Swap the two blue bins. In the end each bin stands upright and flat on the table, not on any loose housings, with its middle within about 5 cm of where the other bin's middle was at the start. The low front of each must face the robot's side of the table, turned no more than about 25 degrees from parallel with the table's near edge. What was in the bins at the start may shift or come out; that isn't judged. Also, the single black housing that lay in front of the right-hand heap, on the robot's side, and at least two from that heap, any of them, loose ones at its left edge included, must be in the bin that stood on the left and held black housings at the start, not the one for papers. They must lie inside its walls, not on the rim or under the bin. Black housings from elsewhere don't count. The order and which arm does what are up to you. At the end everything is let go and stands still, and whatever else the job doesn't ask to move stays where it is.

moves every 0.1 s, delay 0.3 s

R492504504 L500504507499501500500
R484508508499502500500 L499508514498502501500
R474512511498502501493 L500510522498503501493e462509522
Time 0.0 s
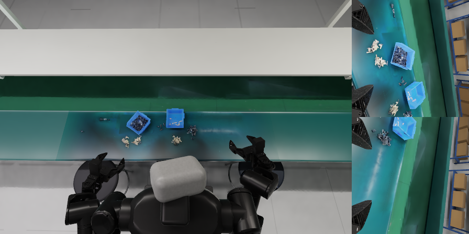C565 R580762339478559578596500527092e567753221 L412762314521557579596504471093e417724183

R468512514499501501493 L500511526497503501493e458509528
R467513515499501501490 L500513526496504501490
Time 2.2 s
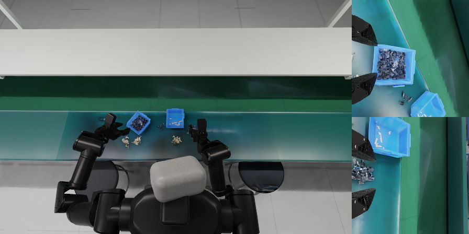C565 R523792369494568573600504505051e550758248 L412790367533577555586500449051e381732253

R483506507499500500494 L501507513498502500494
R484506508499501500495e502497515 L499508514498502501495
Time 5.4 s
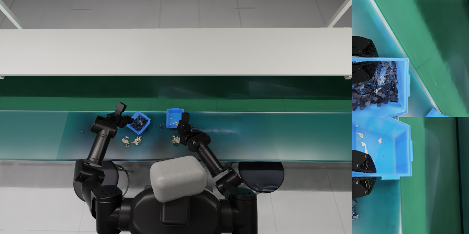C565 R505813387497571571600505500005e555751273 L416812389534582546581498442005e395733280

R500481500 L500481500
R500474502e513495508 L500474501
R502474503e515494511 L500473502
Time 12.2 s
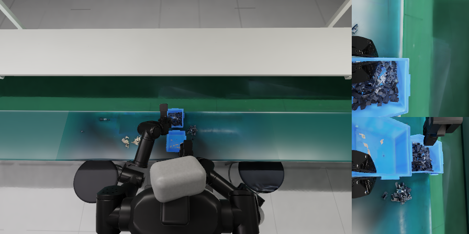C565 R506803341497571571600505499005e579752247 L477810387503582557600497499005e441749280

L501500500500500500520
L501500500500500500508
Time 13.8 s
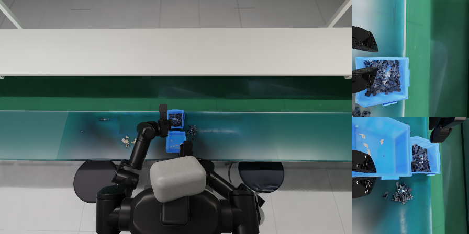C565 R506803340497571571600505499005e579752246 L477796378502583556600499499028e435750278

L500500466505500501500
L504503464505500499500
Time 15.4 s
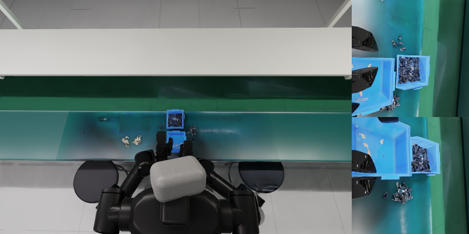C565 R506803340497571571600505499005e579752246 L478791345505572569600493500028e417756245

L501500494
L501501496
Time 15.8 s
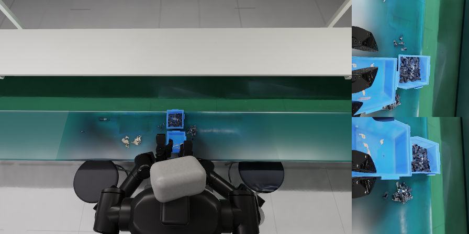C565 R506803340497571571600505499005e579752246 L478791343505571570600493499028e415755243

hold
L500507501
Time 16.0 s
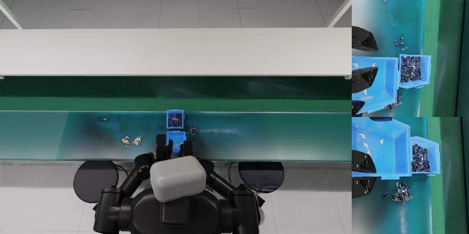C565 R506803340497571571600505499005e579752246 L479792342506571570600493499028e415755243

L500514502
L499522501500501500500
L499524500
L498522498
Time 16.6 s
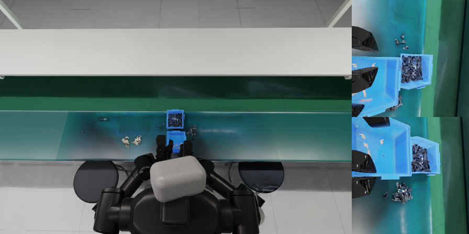C565 R506803340497571571600505499005e579752246 L479797344507570571600492498028e414755242

L500505499499500500472
L500501499500500500481
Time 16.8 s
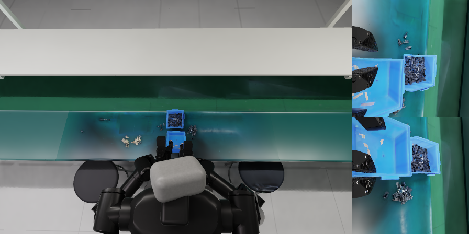C565 R506803340497571571600505499005e579752246 L479801344507570571600492498028e413754241

hold
hold
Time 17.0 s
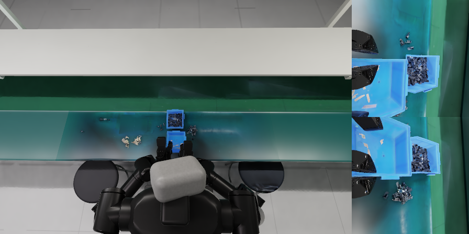C565 R506803340497571571600505499005e579752246 L479803343507571570600493498012e413754241

hold
R501500500500500500524
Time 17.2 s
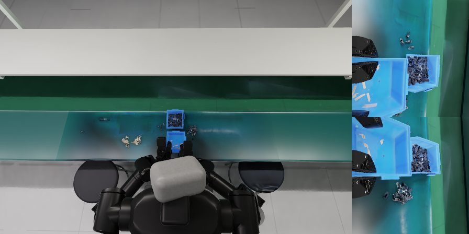C565 R506803340497571571600505499005e579752246 L479803343507571570600492498005e413754241

R501500500500500500524
R500500500500500500520
R500500500500500500509
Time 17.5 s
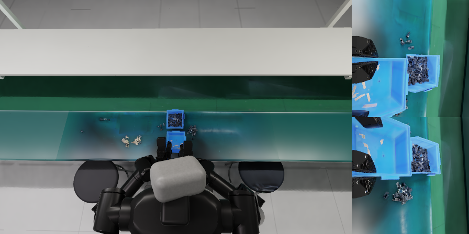C565 R506803340497571571600505499006e579752246 L479803343507571570600492498005e413754241

hold
hold
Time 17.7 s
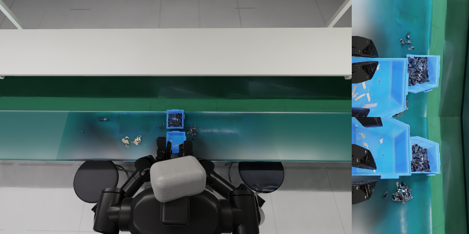C565 R507803340497570571600505499022e579752246 L479803343507571570600493498005e413754241

hold
hold
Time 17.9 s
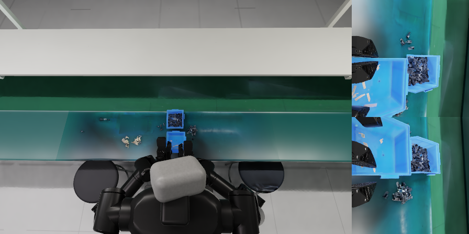C565 R507803340497570571600505499027e579752246 L479803343507571570600493498005e413754241

R500489499
R501477498
R506468501
R512466504
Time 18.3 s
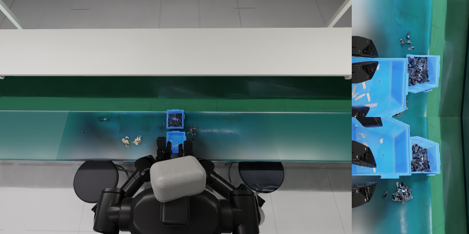C565 R507802340497571571600505499027e579752246 L479803343507571570600493498005e413754241

R520484511497499500500e507497503 L490499501
R524503515494498499500e507496505 L479499502
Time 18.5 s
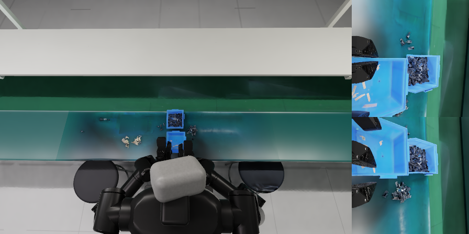C565 R507797339497571570600505499027e580752247 L479803343507571570600493498005e413754241

R523518517490499498500 L469499503
R515525516486497496500 L465499503
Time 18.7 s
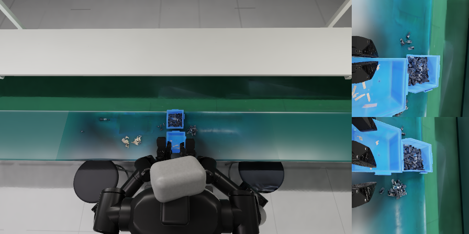C565 R509792339497571570600505499027e582751247 L479803343507571570600493498005e413754241

R510521517487497496500 L463499504e482491490
R507515517490498498500 L463498504e484491490
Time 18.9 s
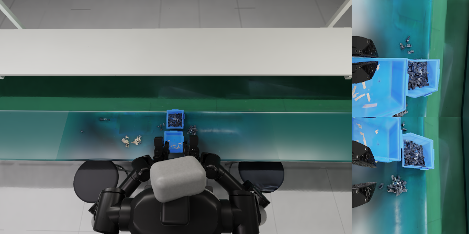C565 R514794342495576565600505502027e583751249 L473803344507571570600493498005e409753240

R505513512492499498505 L463498503
R505512509493499498505e490499516 L462498503
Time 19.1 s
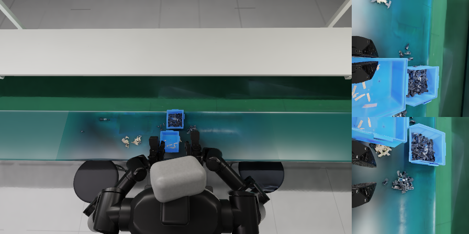C565 R517800344496583556600503504027e582750255 L467803344507571570600493498005e405751239

R502509507494499499505 L463499505
R503507507495499499500 L464499507
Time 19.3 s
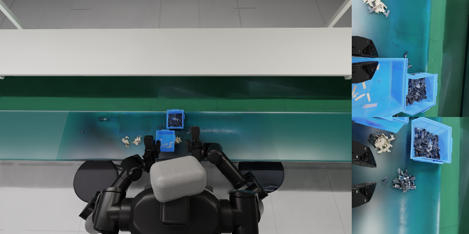C565 R519803346496587550600502505028e581749260 L460803345507571570600492498005e401749237

R502505505497499499500 L464500511
R501504504497499500500 L465500514500499501497e491494502
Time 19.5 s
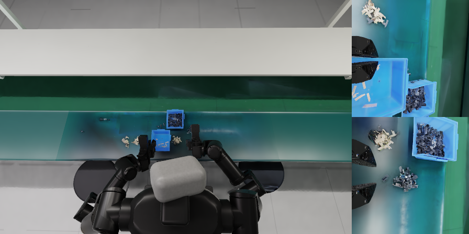C565 R519806347497589545600501506031e580749263 L452803346507571570600492498005e397746236

R499504502 L467500518e494497506
R500503504498500500500 L469500521
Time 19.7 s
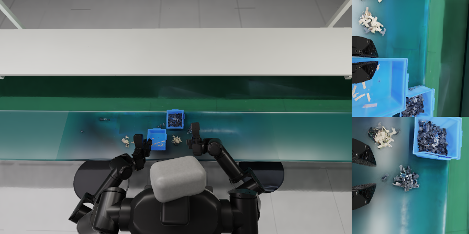C565 R520807348497590543600501506032e579749264 L448803347507571570600492498005e394744236

R500503503 L471500526
R500502503498499499500 L473500528500499500497
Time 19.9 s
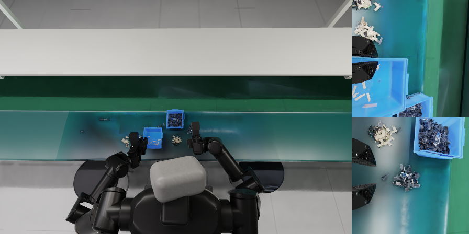C565 R520808349497591541600501507032e578749266 L439803351507571570600493498005e391742237

R500502502 L476499529
R499502502499499500500 L476499530
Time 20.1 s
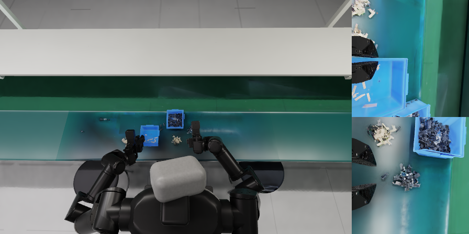C565 R521809349497592539600501507032e578748267 L434804355506571570600493498005e390742239

R498502500 L476499530
L478500528
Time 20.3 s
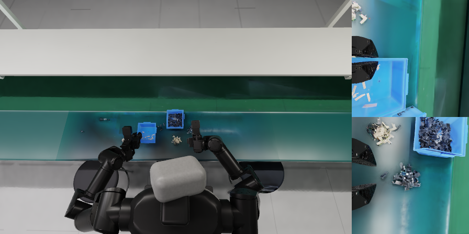C565 R521809350497592538600500507032e578748268 L429804361506571570600493499005e390741243

L486500518
R498500500 L489500515e503502511
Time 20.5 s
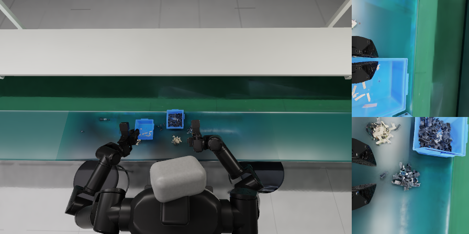C565 R521810350497593538600500507032e578748269 L425804367506571570600493499005e389741247

L490501515500499500497e504502511
L489499517
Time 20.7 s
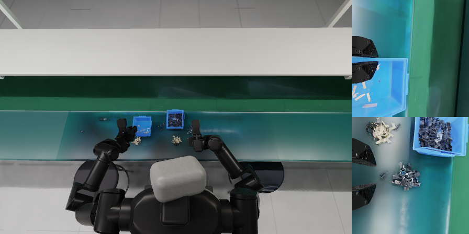C565 R521810350497593538600500508032e578748269 L421804372506571570600493499005e389741251

L491498514
L494500510
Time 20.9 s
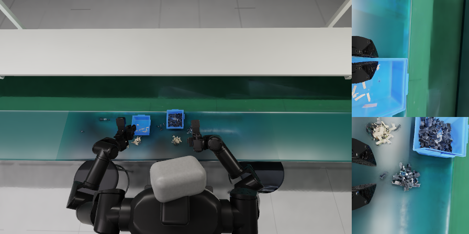C565 R521810350497593538600500508032e578748269 L419805374505571570600493499005e390741253

L495500508
L496500507
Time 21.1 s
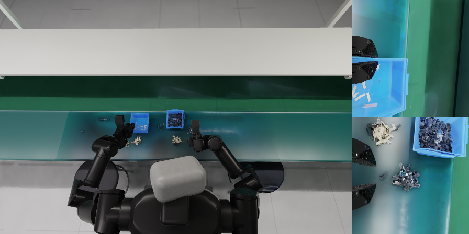C565 R521810350497593537600500508032e577748269 L416805377505571570600493500005e390741255

L497499506
L497499505
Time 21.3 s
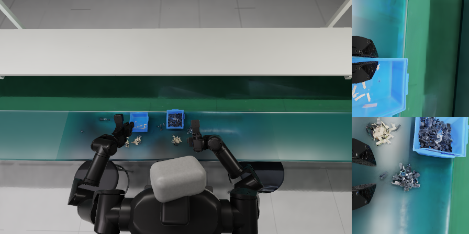C565 R521810350497593537600500508032e577748269 L415805379505571570600493500005e390740257

Re504497503 L497499505
Re504497504 L497500505
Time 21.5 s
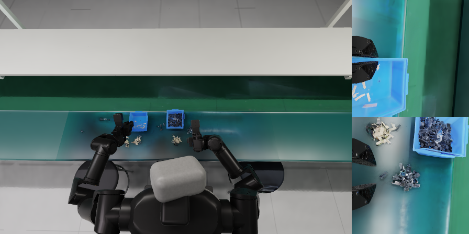C565 R521810350497593537600500508032e577748269 L414805380505571570600493500005e390740258

R502500500 L497500505
L499499504
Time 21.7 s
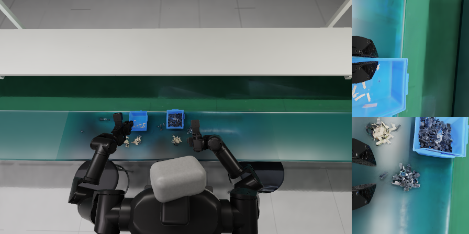C565 R521810350497593537600500508032e578748269 L414805381505571570600493500005e390740258

L500499502
hold
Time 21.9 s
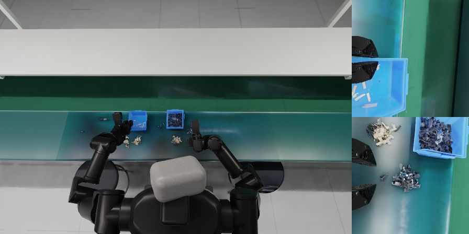C565 R521810350497593537600500508032e578747270 L413805382505571570600493500005e390740259

hold
hold
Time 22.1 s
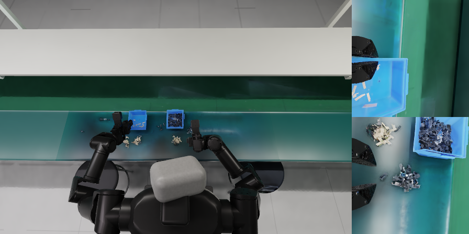C565 R520810350497593537600500508032e578747270 L413805383505571570600493500005e390740260

hold
hold
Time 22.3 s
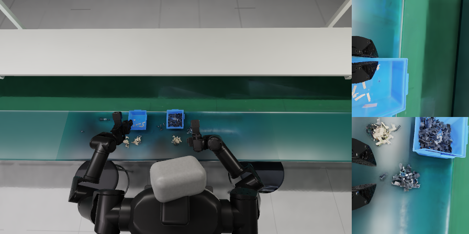C565 R521810350497593538600500508032e578747270 L413805383505571570600493500005e390740260

hold
R501503502500494500500 L500503501
R501507504500488500500 L500506501
R505510507500485499500 L501509500
R504512507500483499500 L503511500
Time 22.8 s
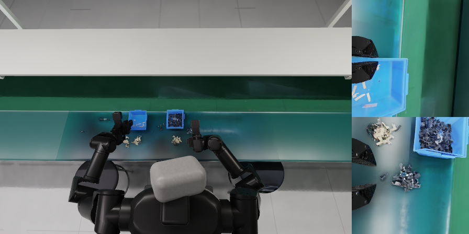C565 R520810350496593537599501510032e579747270 L413805383505571570600493500005e390740260

R504515508500487499500 L502511500
R502518509500491499500 L502510500
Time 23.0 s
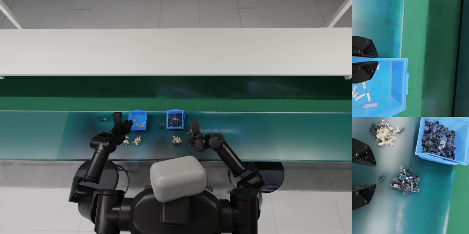C565 R520812351492593537598501520032e581745272 L413807383505571570600493500005e391740260

R500516506500495499500 L501507501
R500512504 L502506501
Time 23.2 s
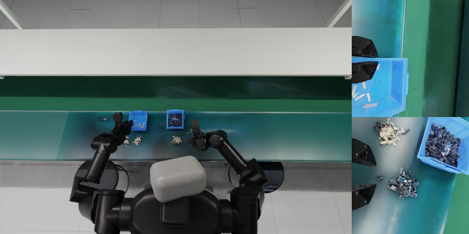C565 R521815352488593536595501531032e583742275 L413809383505571570600493500005e391740260

R498509503 L502505501
R497508502 L502505500
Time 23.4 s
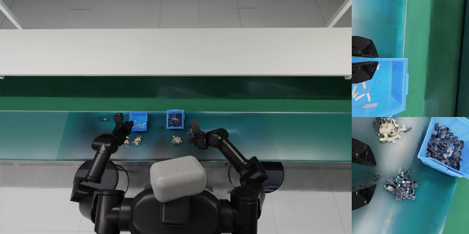C565 R521818354486593535593500536032e583741277 L413811383505571570600493500005e392741260

R498505501500500500468 L501502500500500500527
R498502500500500500468 L501500500500500500527
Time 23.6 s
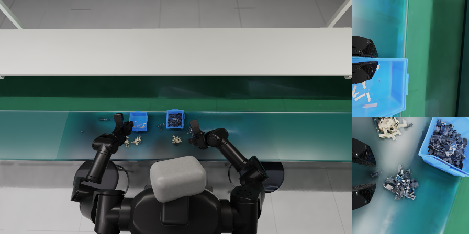C565 R521820355487593535593500536032e583741278 L413812383505571570600493500005e392741260

R498500500500500501476 L501500500500500500522
R498500500499500501493 L501500500500500500508
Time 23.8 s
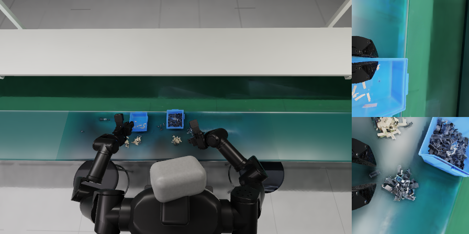C565 R521822355487593535593500536029e582741278 L413812383505571570600493500006e393741260

R499500500499500500494
R500500500500500500494
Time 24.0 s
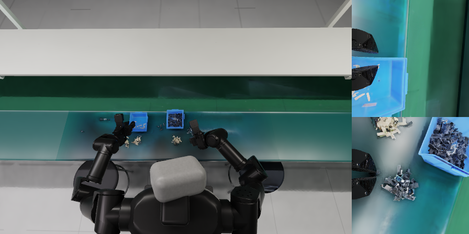C565 R521822355487593535593500536007e582741278 L413813383505571570600493500025e393741260

hold
hold
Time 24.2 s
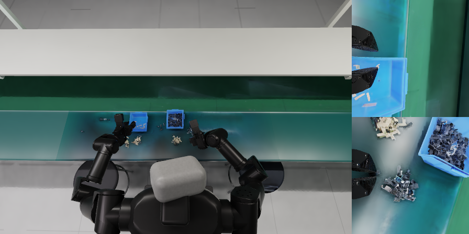C565 R521822355486593535593500536007e582741278 L413813383505571570600493500029e393741260

R501497499 L500493497
R502493498 L500486495
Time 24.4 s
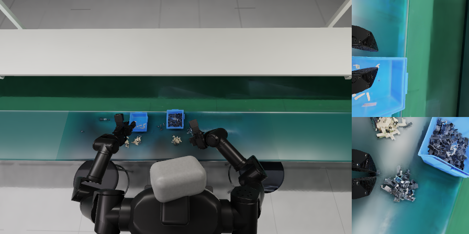C565 R521822355486593535593500537007e582741278 L413813383505571570600493500029e393741260

R502486497 L498475490501500500506
R502481497 L497468486501500501506
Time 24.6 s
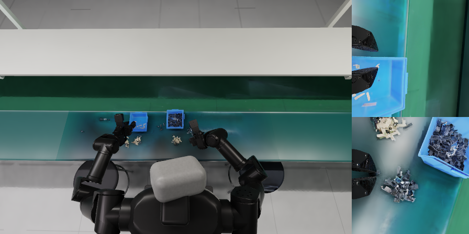C565 R520822355486593535593500537007e582741278 L414812383505571570600493500029e392741260

R502479497 L495464483500500501521
R502479497 L495463483500500500518
